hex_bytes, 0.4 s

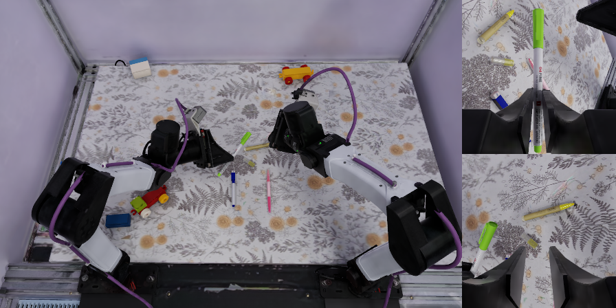R 100 838 532, -24 63 74, 93 37 -1, 27. L -35 866 493, 85 33 42, 51 -70 -49, 9. Camera 978, -2 87 50, 100 3 0

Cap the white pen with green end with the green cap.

83E9E58FC7D76C862E8E06F18A38F4A5183A867FFF
